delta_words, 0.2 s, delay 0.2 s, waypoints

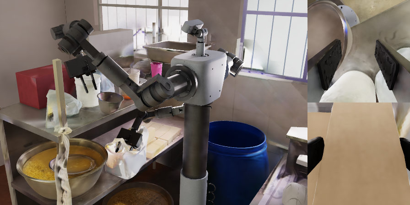R -210 1024 1812, -42 69 -60, -83 -2 56, 85. L -324 503 1582, 28 95 -10, -84 19 -51, 41. Camera 1102, 0 34 94, 100 0 0

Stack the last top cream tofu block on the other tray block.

R left 1 away 1 tipaway 0 close 13 L right 1 down 3 near 2 tipaway 0 close 1
